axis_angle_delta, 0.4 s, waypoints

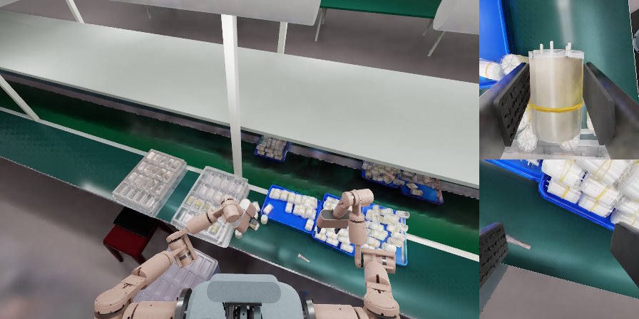R 417 -422 187, -1 -1 -100, -1 -100 1, 82. L 457 -44 160, 6 -38 -92, -85 47 -25, 38. Camera -53 -9 1343, 63 3 -77, 2 -100 -3

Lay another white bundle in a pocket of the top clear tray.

right position: 0.0 0.0 0.0; rotation: -0.41 0.72 0.56 0.1
left position: 1.0 0.7 0.7; rotation: -0.10 0.10 0.99 5.9; gripper: 2.8
